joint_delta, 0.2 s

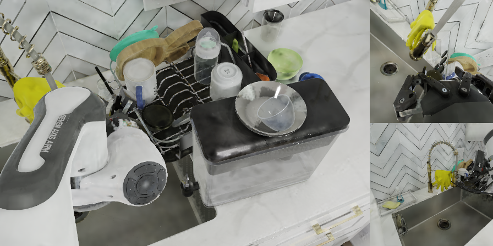R joints 54 9 -22 -116 96 162 31, 609 393 169, 51 67 -54, 80 -15 57, 87. Camera 259 7 832, 51 27 -82, 46 -89 -1

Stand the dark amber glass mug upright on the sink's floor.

R502468506461592505449500
